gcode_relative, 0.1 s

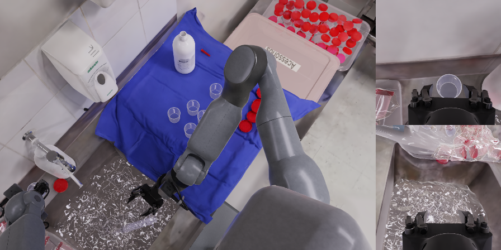R 370 41 326, 32 64 -70, 94 -9 34, 65. L 699 208 328, 50 -3 -86, -8 -100 -1, 63. Camera 148 26 1498, 21 -28 -94, -80 -60 0

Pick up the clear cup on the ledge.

T1 G91 G1 X0.0 Y0.0 Z0.0 A0.0 B0.0 C0.0 S66.0
T2 G91 G1 X-0.4 Y0.2 Z-0.8 A0.0 B0.0 C0.0 S62.3
